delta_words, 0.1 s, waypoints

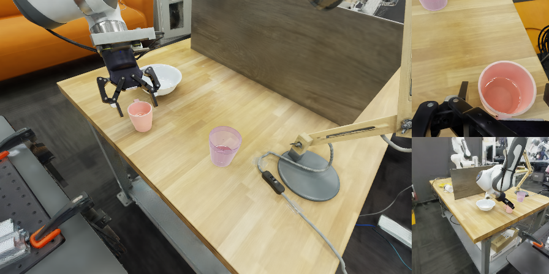R -148 365 413, 38 70 -61, -84 -3 -55, 87. Camera 421, 5 74 68, 100 -7 0

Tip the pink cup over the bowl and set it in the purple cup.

R right 8 down 8 near 5 tipaway 1 ccw 1 tipright 1 close 40
